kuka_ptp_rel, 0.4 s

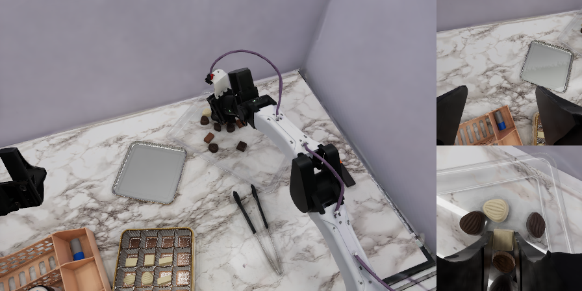R joints 6 160 144 -24 -19 -14, 675 -198 27, 70 39 -60, 47 -88 -2, 24. L joints -6 84 88 -29 5 2, 434 252 336, 89 -18 -42, -19 -98 1, 87. Camera 122 -9 765, 50 -18 -85, -33 -94 0

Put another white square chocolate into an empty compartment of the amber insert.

R: PTP_REL {A1 0.18, A2 0.38, A3 0.92, A4 -0.67, A5 0.39, A6 0.01}
R: GRIP(12.0)
